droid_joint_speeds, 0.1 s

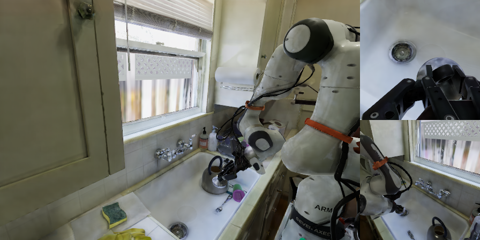R joints -48 1 23 -163 109 143 20, 370 -81 106, 60 35 -72, 49 -87 -1, 32. Camera 14 626 626, 65 -71 -29, -73 -68 3

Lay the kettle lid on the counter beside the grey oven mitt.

[0.18, -0.11, 0.14, -0.11, 0.10, 0.02, 0.01, 1.00]
